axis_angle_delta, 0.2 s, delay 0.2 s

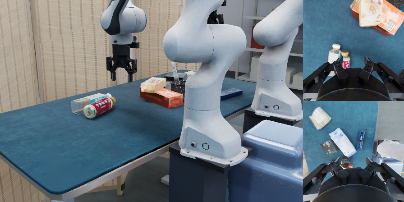R 322 -250 300, -3 -2 -100, -100 -2 3, 85. L 486 154 132, 1 1 -100, -96 -29 -1, 72. Camera -563 1081 481, 65 -69 -30, -73 -69 0

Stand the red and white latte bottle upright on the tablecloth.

left position: 1.5 6.2 -1.4; rotation: 0.95 0.29 -0.08 11.9; gripper: 7.2
